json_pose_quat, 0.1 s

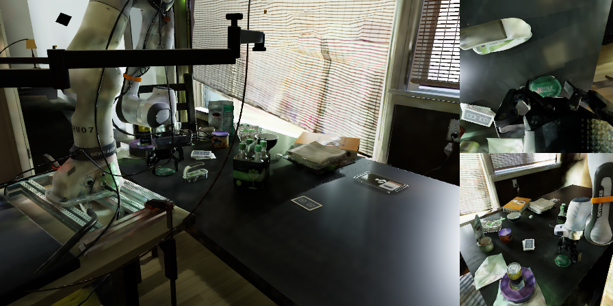R 322 79 11, 2 8 -100, -93 37 1, 88. Camera -488 -931 545, 73 60 -33, 64 -77 1
{"arm": {"position": [0.322, 0.079, 0.011], "rotation": [0.032, -0.559, 0.828, 0.029], "gripper": 0.088}}

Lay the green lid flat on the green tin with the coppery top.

{"arm": {"position": [0.325, 0.079, 0.003], "rotation": [0.035, -0.556, 0.830, 0.024]}}
